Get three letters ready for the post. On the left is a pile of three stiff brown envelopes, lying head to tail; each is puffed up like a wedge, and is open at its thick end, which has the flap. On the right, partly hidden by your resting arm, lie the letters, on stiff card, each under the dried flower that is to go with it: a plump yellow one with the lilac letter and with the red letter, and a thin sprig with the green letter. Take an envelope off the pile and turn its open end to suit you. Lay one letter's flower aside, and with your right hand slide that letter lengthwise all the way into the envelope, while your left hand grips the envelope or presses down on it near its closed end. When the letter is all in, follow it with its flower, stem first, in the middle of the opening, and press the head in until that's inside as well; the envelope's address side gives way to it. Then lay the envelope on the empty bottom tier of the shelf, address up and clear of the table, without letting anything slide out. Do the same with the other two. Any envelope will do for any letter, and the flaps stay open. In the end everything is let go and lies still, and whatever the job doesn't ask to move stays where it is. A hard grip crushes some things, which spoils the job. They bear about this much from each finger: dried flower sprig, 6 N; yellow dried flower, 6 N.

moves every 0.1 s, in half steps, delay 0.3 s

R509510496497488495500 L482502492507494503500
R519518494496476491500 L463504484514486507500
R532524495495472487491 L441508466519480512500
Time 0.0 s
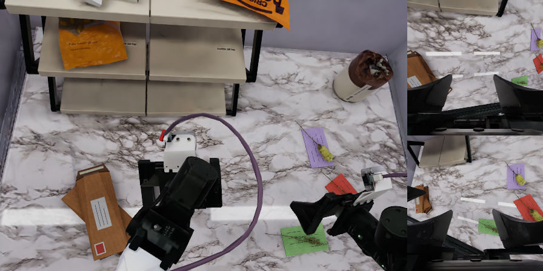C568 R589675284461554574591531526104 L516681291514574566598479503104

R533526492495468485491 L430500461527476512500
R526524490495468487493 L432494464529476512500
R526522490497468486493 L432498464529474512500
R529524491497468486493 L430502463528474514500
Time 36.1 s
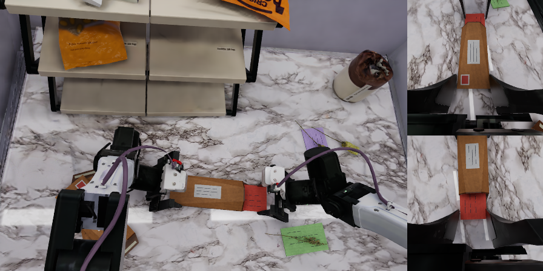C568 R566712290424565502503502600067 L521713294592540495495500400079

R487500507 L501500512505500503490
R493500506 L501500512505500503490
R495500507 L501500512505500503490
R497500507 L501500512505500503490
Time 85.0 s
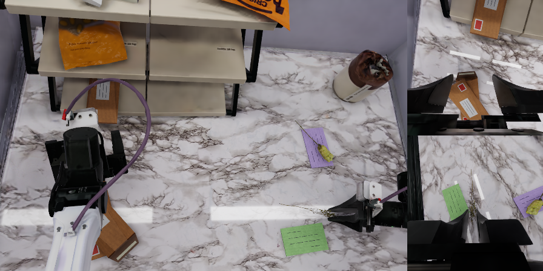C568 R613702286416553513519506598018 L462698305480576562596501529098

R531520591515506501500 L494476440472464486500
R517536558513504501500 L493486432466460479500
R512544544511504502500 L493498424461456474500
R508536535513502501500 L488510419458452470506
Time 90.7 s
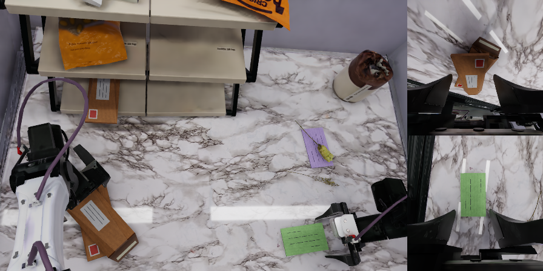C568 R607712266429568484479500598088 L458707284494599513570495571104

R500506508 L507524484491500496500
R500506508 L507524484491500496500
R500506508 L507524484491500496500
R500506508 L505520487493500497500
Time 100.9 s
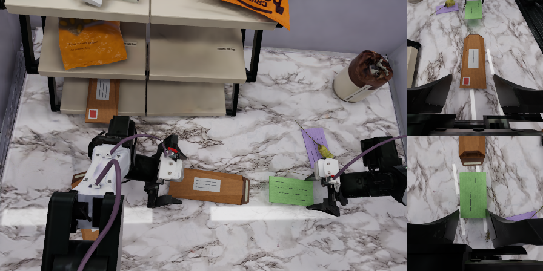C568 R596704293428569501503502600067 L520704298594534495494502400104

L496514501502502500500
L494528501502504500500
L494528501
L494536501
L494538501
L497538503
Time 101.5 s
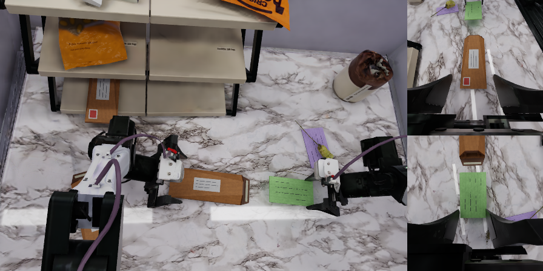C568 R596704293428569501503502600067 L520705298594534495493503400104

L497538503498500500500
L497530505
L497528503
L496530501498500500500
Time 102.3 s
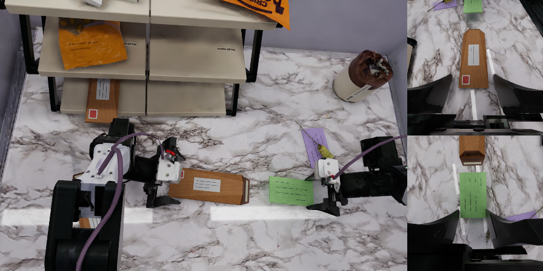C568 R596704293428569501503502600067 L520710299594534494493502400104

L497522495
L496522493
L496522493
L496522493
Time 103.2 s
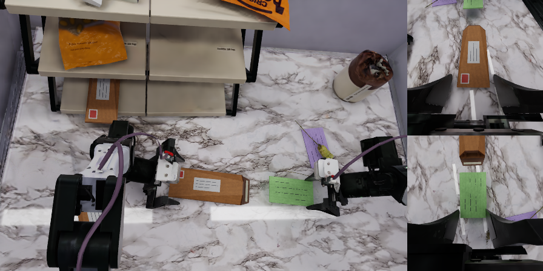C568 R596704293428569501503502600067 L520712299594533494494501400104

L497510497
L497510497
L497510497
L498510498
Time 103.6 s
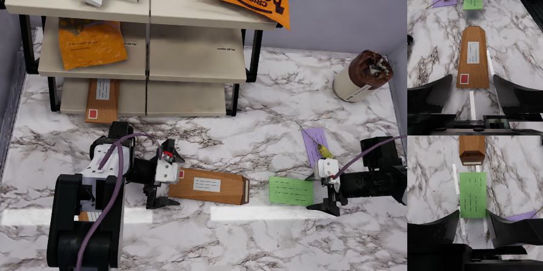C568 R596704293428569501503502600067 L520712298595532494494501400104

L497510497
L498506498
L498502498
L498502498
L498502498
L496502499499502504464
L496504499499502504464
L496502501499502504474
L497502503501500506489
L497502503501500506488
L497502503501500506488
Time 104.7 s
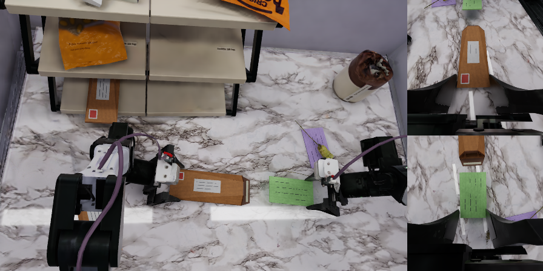C568 R596704293428569501503502600067 L520712298595532494493500400079

L497502503
L497502505
L497500505501500506490
L497500505502500510490
L497500505502500510490
L497500505502500510490
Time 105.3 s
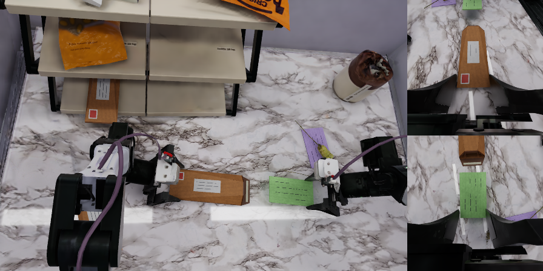C568 R596704293428569501503502600067 L520712298595532494493500400079

L497500503502500508490
L497500503500500508490
L497500503500500508490
L497500503502500508490
L497500503502500508490
L497500505502500508490
R483512508502502498490 L497500503502500508490
R466522514503502493490 L497500503502500508490
R468520513501502494490 L497500503502500508490
R460518513503502493490 L497500503500500508490
R464514514503502495490 L497500503500500508490
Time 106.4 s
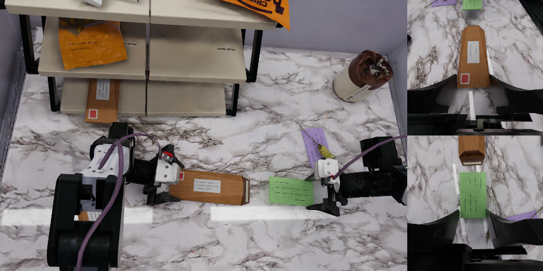C568 R595706293429570499502503600067 L520712298595532494493500400080

R462512513 L497500503502500508490
R463512510502502498490 L497500503502500508490
R471510509 L495500505502500508490
R476506510502502498490 L497500503502500508490
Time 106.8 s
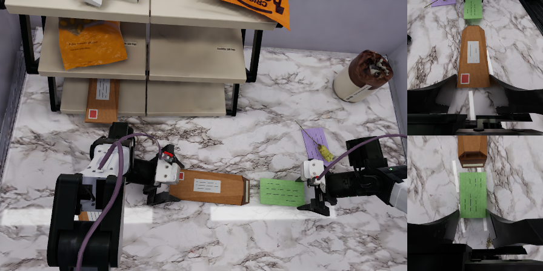C568 R590708293431572498501503600067 L520712298595532494493500400080

R475506508 L497500503502500508490
R475506508 L497500505502500508490
R475504508 L497500503502500508490
R475502508502500500490 L497500503502500508490
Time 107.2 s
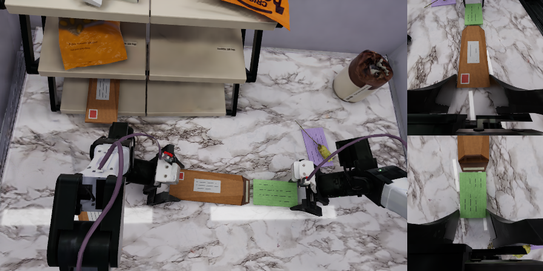C568 R587710293432573497500504600067 L520712298595532494493500400080

R481500508 L497500503502500508490
R485500507 L497500503500500508490
R488496511 L497500503502500508490
R488496511 L497500503502500508490
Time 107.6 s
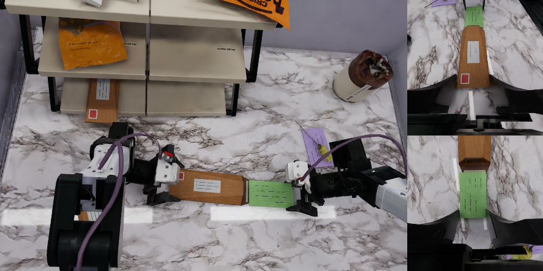C568 R585711292433574496499504600067 L520712298595532494493500400080

R488496511 L497500503502500508490
R488496511 L497500503500500508490
R490496510 L497500503500500508490
R494496510 L497500503502500508490
R498494509 L497500503502500508490
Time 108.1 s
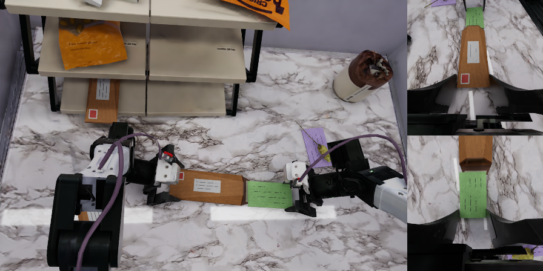C568 R584712292433574496499504600067 L520712298595532494493500400080

R500496508 L497500503502500508490
R500494508 L497500503502500508490
R499496506 L497500503502500508490
R499496504 L497500503502500508490
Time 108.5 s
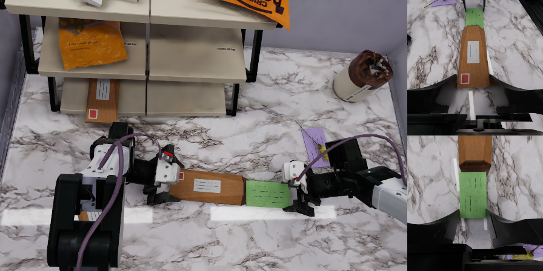C568 R583711293433574497500504600067 L520712298595532494493500400080

L497500503500500508490
L497500503500500508490
L497500503502500508490
R495502503502500500490 L495500503502500508490
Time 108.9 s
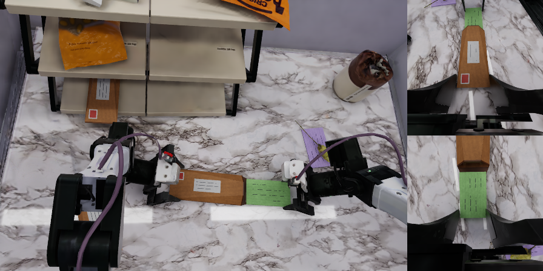C568 R584711293433574498500503600067 L520712298595532494493500400080

R491506504 L497500505502500508490
R489508507502502500490 L497500503502500508490
R486510503 L497500505502500508490
R486510501 L497500503502500508490
R487510499 L497500503502500508490
R487510497 L497500503502500508490
R487510497 L497500503500500508490
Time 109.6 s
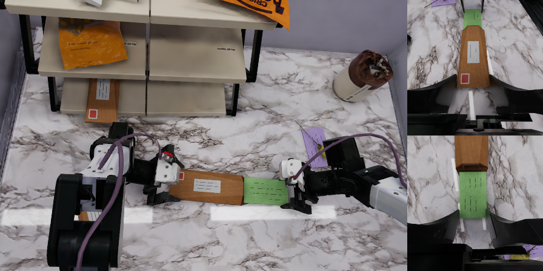C568 R581712294433574499500502600067 L520712298595532494493500400080

R489510496 L497500503502500508490
R487510495 L497500503502500508490
R487508495 L497500503502500508490
R489508496 L497500503500500508490
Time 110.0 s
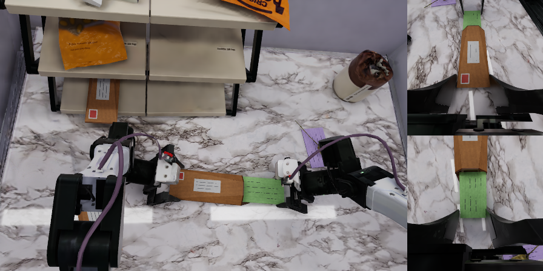C568 R579712295432573500500501600067 L520712298595532494493500400080

R487508497 L497500503500500508490
R487508497 L497500503502500508490
R489508496 L497500503502500508490
R487508497 L497500505502500508490
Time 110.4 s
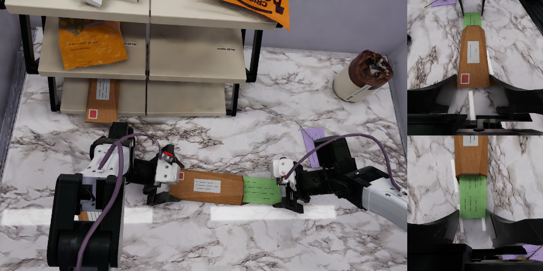C568 R576712295432574499500501600067 L520712298595532494493500400080

R487508497 L497500503502500508490
R487508497 L497500503502500508490
R487508497 L497500503502500508490
R487508497 L497500503500500508490
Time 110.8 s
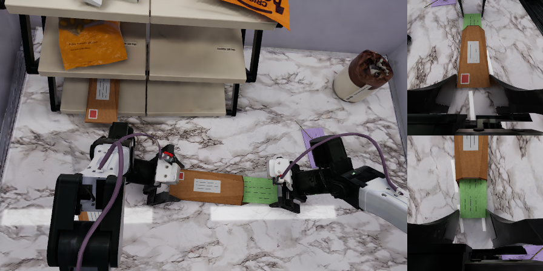C568 R574712295432574499500501600067 L520712298595532494493500400080

R489508496 L497500503500500508490
R487508497 L497500503502500508490
R487508497 L497500503502500508490
R487508499 L495500503502500508490
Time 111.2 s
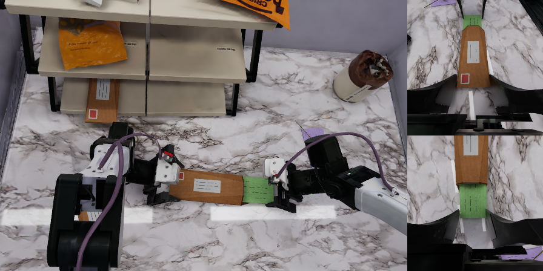C568 R572712295432574499500501600067 L520712298595532494493500400080

R485508497 L497500503502500508490
R485508497 L497500503502500508490
R487508497 L497500503502500508490
R487508497498502498490 L497500503502500508490
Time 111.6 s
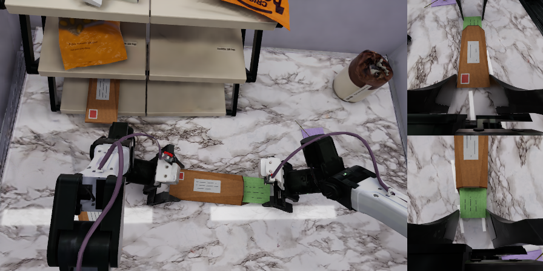C568 R569712295433574499500501600067 L520712298595532494493500400080

R485508497 L497500503502500508490
R487508497 L497500503502500508490
R485506497 L497500503502500508490
R485506495498500498490 L497500503500500508490
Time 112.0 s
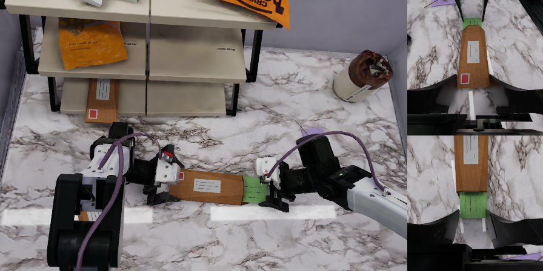C568 R567712295432574499501501600067 L520712298595532494493500400080

R485506497 L497500503500500508490
R489506496 L497500503502500508490
R495506497 L497500503502500508490
R499506496 L497500503502500508490
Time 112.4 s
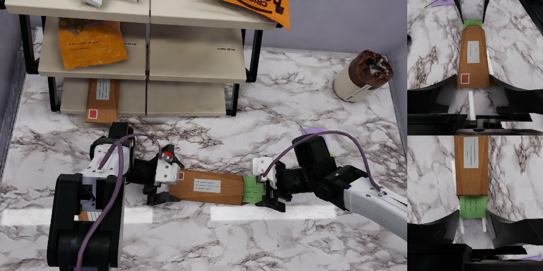C568 R565712295432574499500502600067 L520712298595532494493500400080

R499506496 L497500503502500508490
R499506496 L497500503502500508490
R501506496 L497500503502500508490
R502506498 L497500503500500508490
R502506498 L497500503500500508490
R502506498 L497500503502500508490
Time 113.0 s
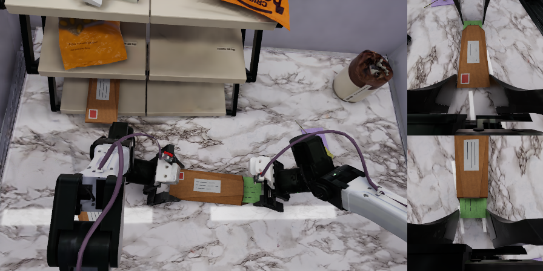C568 R564712295432574499501502600067 L520712298595532494493500400080

R502506498 L497500503502500508490
R502506498 L497500503502500508490
R502504498 L497500503502500508490
R502502498 L497500503502500508490
R502502498 L497500503502500508490
R502502498 L497500503500500508490
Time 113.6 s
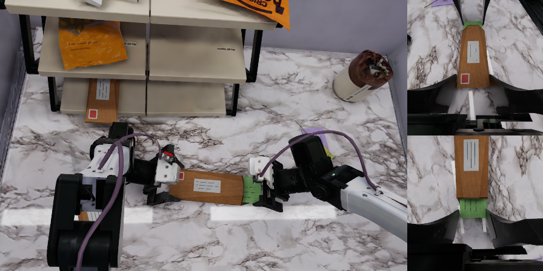C568 R564713295433574499501502600067 L520712298595532494493500400080

L497500503500500508490
L497500503502500508490
L497500503502500508490
L497500503502500508490
L497500503502500508490
L497500503502500508490
L497500503502500508490
L497500503500500508490
L497500503500500508490
L497500503502500508490
R502500498500500500514 L497500503502500508490
R502500498500500500513 L497500503502500508490
R502500498500500500511 L497500503502500508490
L497500503502500508490
L497500503502500508490
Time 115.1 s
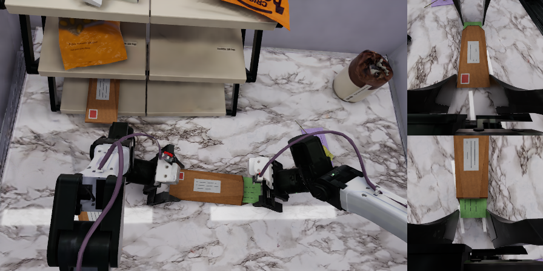C568 R564713295433574499501502600079 L520712298595532494493500400080

L497500503500500508490
R502476498502498508500 L497500503502500508490
R503452495504498516500 L497500503502500508490
R504436501508498527489 L497500503502500508490
R505420505513496538489 L497500503500500508490
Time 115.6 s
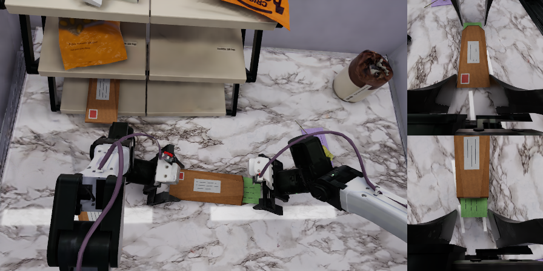C568 R564713295433574498501503600079 L520712298595532494493500400080

R511426514513496550471 L497500503500500508490
R517440519515494558478 L497500503502500508490
R524458515514492560464 L497500503502500508490
R527464512516492560478 L497500503502500508490
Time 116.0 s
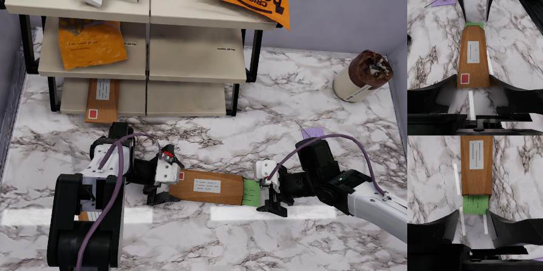C568 R567709292427568499501503600063 L520712298595532494493500400080

R518468516521492555471 L497500503502500508490
R511476520523492546485 L497500503502500508490
R498488519520492534484 L497500503502500508490
R491500516516492523493 L497500503502500508490
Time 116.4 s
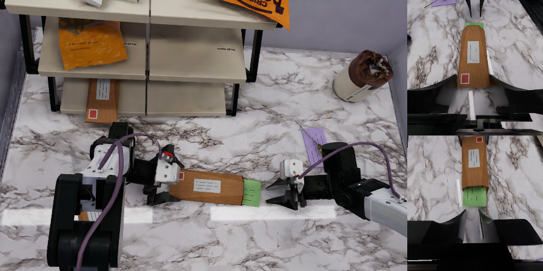C568 R574709293414550501505505600024 L520712298595532494493500400080

R489502513514494517500 L497500503500500508490
R491498512511494514500 L497500503500500508490
R492496508509496512494 L497500503502500508490
R493496506507496511494 L497500503502500508490
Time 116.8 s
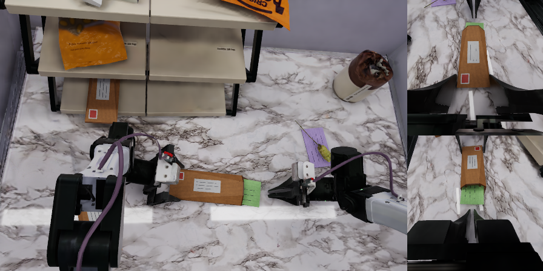C568 R574711294409541503504501600006 L520712298595532494493500400080

R493500504504496509500 L497500503502500508490
R492502502504496507500 L497500503502500508490
R494508499501496506500 L497500503502500508490
R496508499 L497500503502500508490
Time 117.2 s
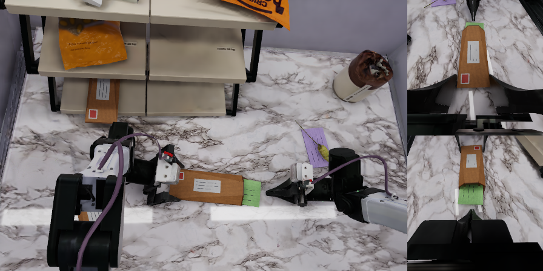C568 R573713295408540503503499600000 L520712298595532494493500400080

R497508497 L497500503502500508490
R499508496 L497500503500500508490
R499508496 L497500503502500508490
R499508496 L497500503502500508490
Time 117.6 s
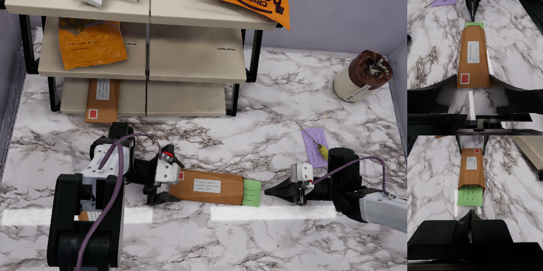C568 R573713295407537503502497600000 L520712298595532494493500400080

R499508496 L497500503502500508490
R501508496 L497500503502500508490
R501508496 L497500503502500508490
R501506496 L497500503502500508490
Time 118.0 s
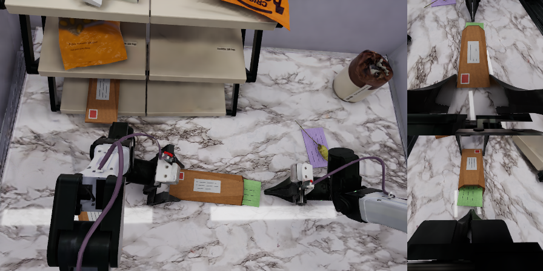C568 R572712295407537503502497600000 L520712298595532494493500400080

R503506495 L497500503500500508490
R494502501498502502500 L497500503502500508490
R483496506499502506500 L497500503502500508490
R475494506500502508500 L497500503502500508490
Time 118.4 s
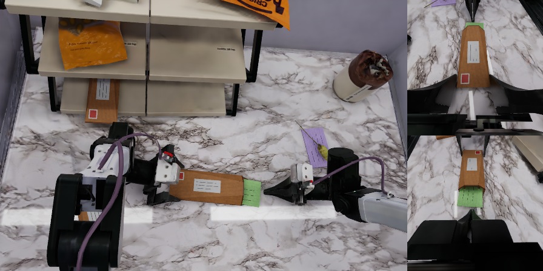C568 R572712295407536502501497600000 L520712298595532494493500400080

R468494505500502508500 L497500503502500508490
R466494506499502506500 L497500503502500508490
R465494508499502506500 L497500503500500508490
R465494508501502506500 L497500503502500508490
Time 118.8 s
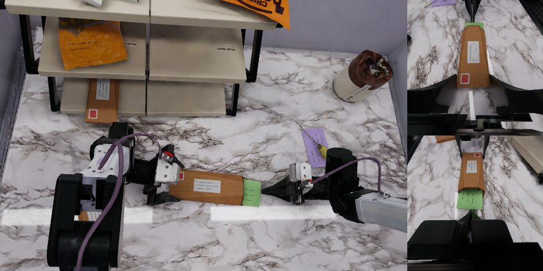C568 R570712295406533502501498600000 L520712298595532494493500400080

R465494510501504506500 L497500503502500508490
R465494510501504506500 L497500503502500508490
R465492510501504506500 L497500503500500508490
R466492512501504506500 L497500503502500508490
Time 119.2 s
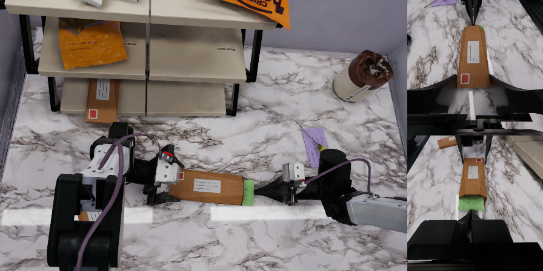C568 R564712295405530501500498600000 L520712298595532494493500400080

R466494512501504506500 L497500503502500508490
R474494510 L497500503502500508490
R474494512 L497500503502500508490
R474496512502504502500 L497500503502500508490
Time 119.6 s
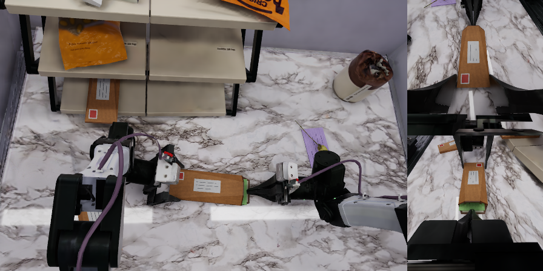C568 R560712295404527501500499600000 L520712298594532494493500400080

R472496513 L497500503500500508490
R478496513 L497500503502500508490
R478498511500504502500 L497500503502500508490
R478498511 L497500503502500508490
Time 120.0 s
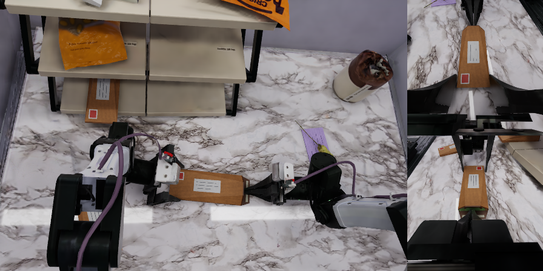C568 R557712295403525501501498600000 L520712298594532494493500400080

R473500508 L497500503502500508490
R475500508500500502500 L497500503500500508490
R479500509 L497500503500500508490
R486500509 L497500503502500508490
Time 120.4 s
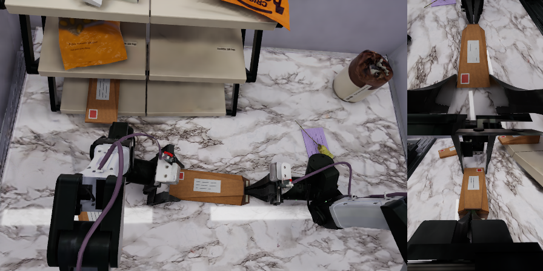C568 R555712295403524501501498600000 L520712298594532494493500400080

R488500509 L497500503502500508490
R490500509 L497500503502500508490
R490500509 L497500503502500508490
R490500509 L497500503502500508490
